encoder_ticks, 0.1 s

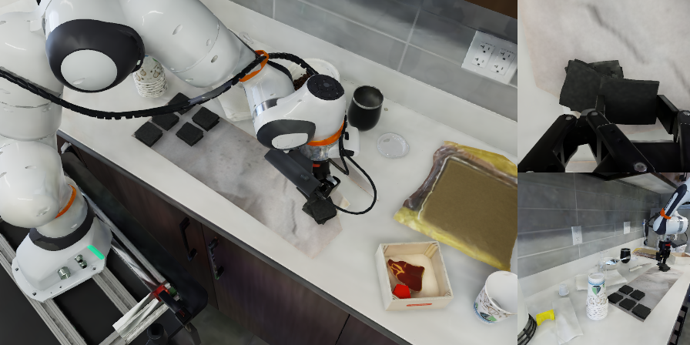R joints -26 20 -6 -126 2 147 -31, 477 -290 57, 0 -1 -100, 3 100 -1, 52. Camera -50 -661 1043, 39 41 -82, 72 -69 0
1757,2277,1983,614,2075,3720,1691,52

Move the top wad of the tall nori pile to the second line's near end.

1766,2202,1999,549,2058,3704,1641,11
